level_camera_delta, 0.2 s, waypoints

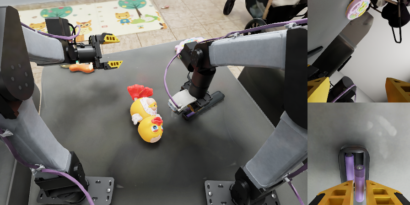R 149 505 345, 0 100 1, -56 0 83, 9. L -117 380 487, 87 24 43, -13 -73 67, 59. Camera 551, 2 81 58, 100 -2 0

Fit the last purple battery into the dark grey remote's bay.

R500514499497500500494 L500500500500500500501
